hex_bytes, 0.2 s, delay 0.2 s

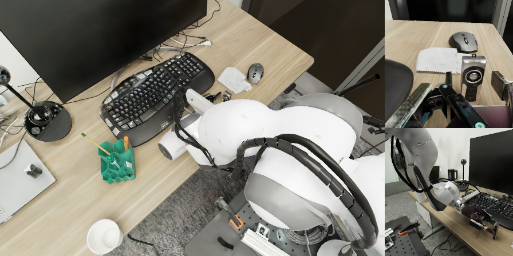R 138 803 530, 62 24 74, 77 -3 -64, 56. Camera 857, 1 89 45, 100 -1 0

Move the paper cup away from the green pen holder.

8AE80267281F7C37D8618
